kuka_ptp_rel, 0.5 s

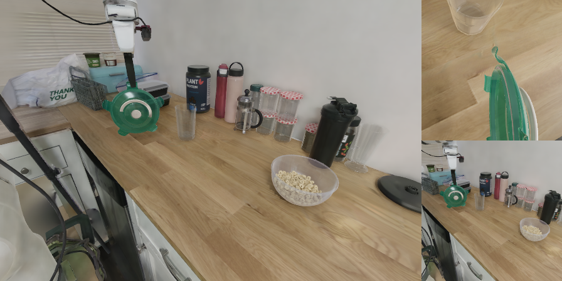R joints -5 -14 38 -112 2 95 104, 385 269 242, -9 -13 -99, -44 -89 15, 9. Camera 83 -343 394, 65 58 -49, 68 -74 3

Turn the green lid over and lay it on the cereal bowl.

PTP_REL {A1 -1.20, A2 -3.35, A3 -5.49, A4 -1.14, A5 -0.67, A6 -0.37, A7 -11.73}
GRIP(0.0)
